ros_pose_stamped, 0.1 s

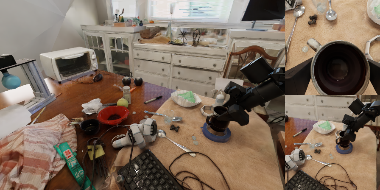R 383 -71 115, 60 -1 -80, -5 -100 -2, 68. Camera 437 444 453, 45 -73 -52, -86 -52 -1
pose: {position: {x: 0.3835, y: -0.0711, z: 0.1145}, orientation: {x: -0.949, y: 0.024, z: -0.314, w: 0.002}}
gripper: {position: 0.0678}

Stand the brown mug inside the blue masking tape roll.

pose: {position: {x: 0.3828, y: -0.0713, z: 0.1102}, orientation: {x: -0.950, y: 0.026, z: -0.312, w: 0.003}}
gripper: {position: 0.0269}
